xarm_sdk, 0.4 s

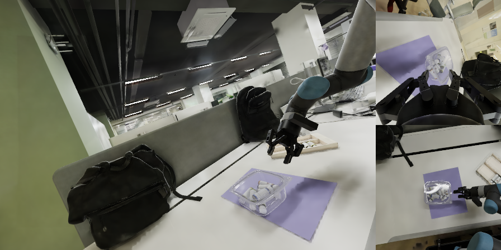R 468 53 122, 12 81 -57, 46 47 76, 58. Camera 148 548 404, 89 -46 -6, -45 -81 -37
arm.set_servo_cartesian([467.9, 52.5, 121.5, 127.0, -18.5, 158.4])
arm.set_gripper_position(576)

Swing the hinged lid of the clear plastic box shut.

arm.set_servo_cartesian([467.7, 35.1, 145.8, 127.1, -18.1, 158.4])
arm.set_gripper_position(846)
